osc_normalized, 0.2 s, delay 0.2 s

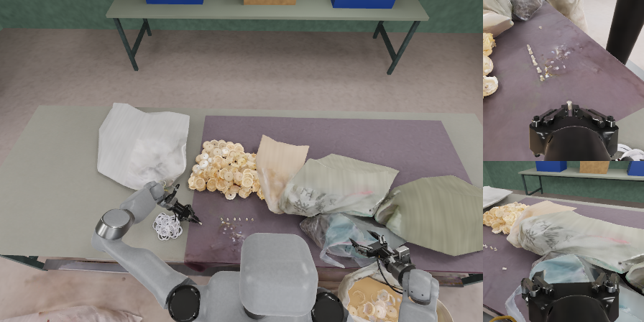R 295 -444 225, 74 31 -60, 39 -92 0, 88. L 403 274 22, -22 -66 -72, -91 40 -9, 6. Camera -83 27 1350, 55 3 -84, 3 -100 -1

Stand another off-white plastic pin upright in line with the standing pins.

[0.000, 0.000, 0.000, 0.000, 0.000, 0.000, -1.00, 0.030, -0.059, 0.016, 0.035, -0.474, -0.315, 0.98]
